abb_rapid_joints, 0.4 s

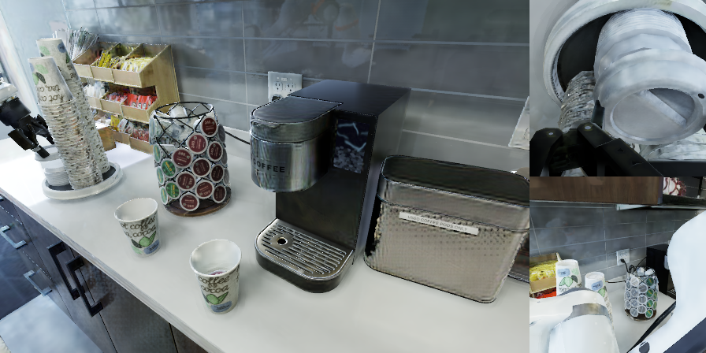R joints 38 23 20 -96 -37 110 115, 451 472 123, 33 -29 -90, 67 74 1, 78. Camera 175 -558 474, 70 53 -48, 59 -80 -2
MoveAbsJ [38.3,23.1,19.9,-96.3,-36.7,110.3,114.7], vmax, fine, tool0;
g_MoveTo 78.2;

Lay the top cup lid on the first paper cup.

MoveAbsJ [36.1,10.8,21.7,-104.6,-24.2,107.9,104.8], vmax, fine, tool0;
g_MoveTo 38.6;
